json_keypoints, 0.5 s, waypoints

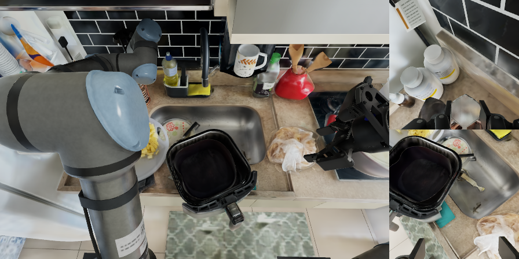R 316 -257 313, 27 37 -89, 81 -58 0, 87. L 763 352 151, 27 55 -79, 70 -68 -23, 37. Camera 79 27 756, 53 2 -84, 2 -100 -1
{"right": {"points": [283.9, -300.7, 420.2, 272.2, -225.4, 313.1, 359.4, -288.2, 313.3]}, "left": {"points": [730.2, 285.9, 245.2, 783.0, 332.9, 144.2, 743.0, 371.6, 157.4]}}

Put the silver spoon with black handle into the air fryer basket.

{"right": {"points": [283.3, -300.4, 420.3, 271.8, -225.2, 313.0, 358.9, -288.4, 313.3]}, "left": {"points": [739.8, 290.8, 269.9, 780.0, 350.5, 173.4, 765.8, 364.3, 178.2]}}
